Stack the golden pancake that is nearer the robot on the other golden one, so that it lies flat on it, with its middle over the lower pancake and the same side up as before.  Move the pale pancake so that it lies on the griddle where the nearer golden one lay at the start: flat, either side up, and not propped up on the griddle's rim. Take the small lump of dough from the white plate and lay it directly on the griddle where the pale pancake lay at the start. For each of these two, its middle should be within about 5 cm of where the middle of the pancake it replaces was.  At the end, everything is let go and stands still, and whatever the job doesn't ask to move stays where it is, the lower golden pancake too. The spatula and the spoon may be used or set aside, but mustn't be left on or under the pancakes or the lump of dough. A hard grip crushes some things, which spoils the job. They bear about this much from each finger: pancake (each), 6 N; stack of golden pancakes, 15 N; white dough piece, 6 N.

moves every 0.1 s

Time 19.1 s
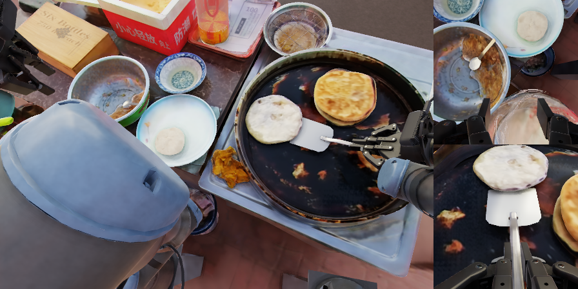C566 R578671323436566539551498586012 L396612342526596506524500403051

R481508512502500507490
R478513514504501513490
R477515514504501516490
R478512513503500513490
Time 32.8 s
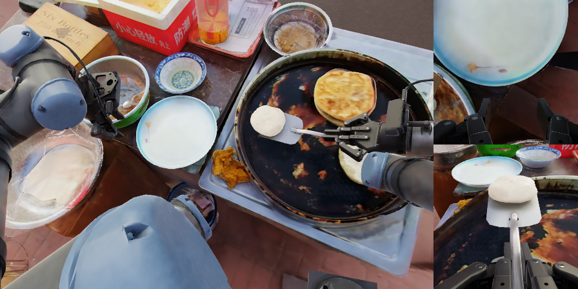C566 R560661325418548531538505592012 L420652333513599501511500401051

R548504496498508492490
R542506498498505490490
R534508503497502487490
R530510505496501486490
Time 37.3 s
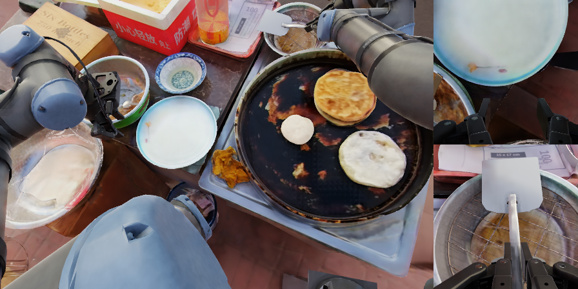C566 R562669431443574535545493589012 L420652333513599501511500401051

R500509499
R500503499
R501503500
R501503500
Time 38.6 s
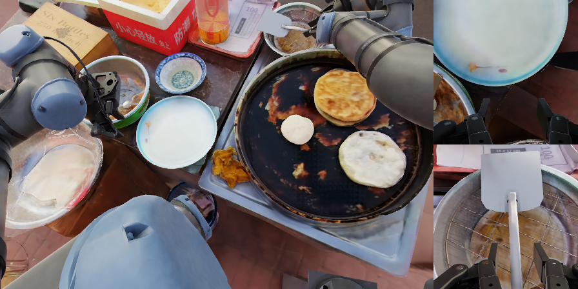C566 R563671431443575534545493589039 L420652333513599501511500401051

R508468496
R515445494
R519435493
R518439493
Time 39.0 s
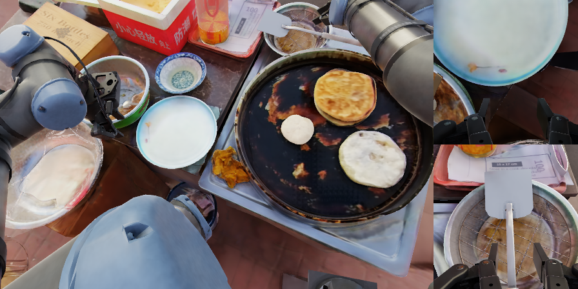C566 R568654429443575534545494589039 L420652333513599501511500401051

R515448495
R508470497
R504484499
R501496500
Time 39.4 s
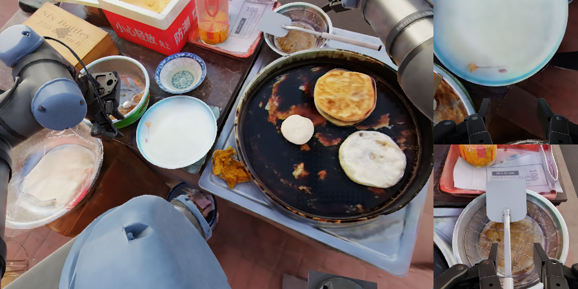C566 R570644428443575534545493589039 L420652333513599501511500401051

R501496500
R501496500
R500497500
hold
hold
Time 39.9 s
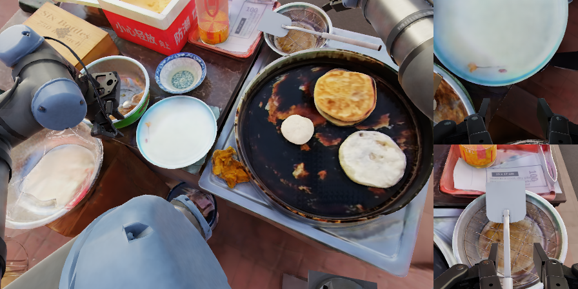C566 R571644428443575535545493589039 L420652333513599501511500401051

hold
hold
hold
hold
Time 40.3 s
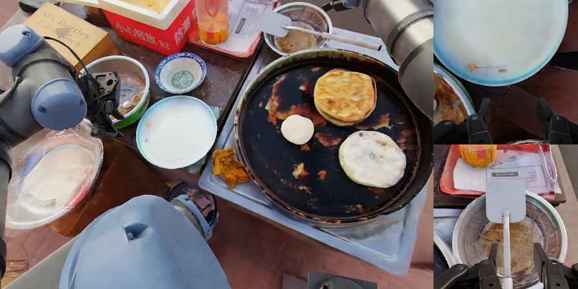C566 R571643428443575535545493589039 L420652333513599501511500401051

hold
hold
hold
hold
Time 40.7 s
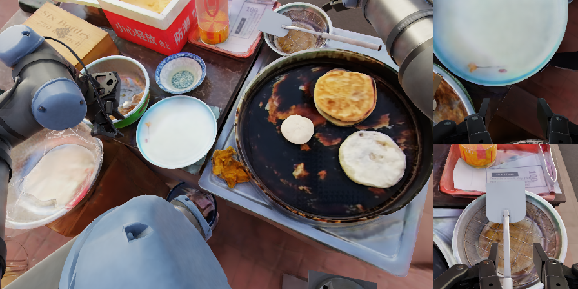C566 R571643428443575535545493589039 L420652333513599501511500401051

hold
hold
hold
hold
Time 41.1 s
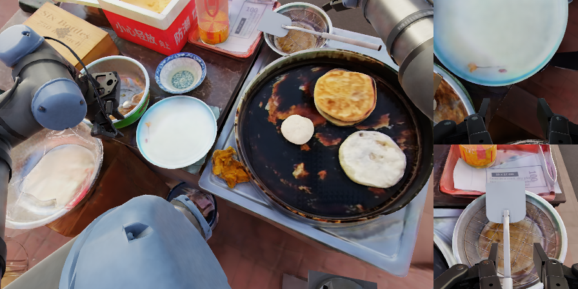C566 R571643428443575535545493589039 L420652333513599501511500401051

done
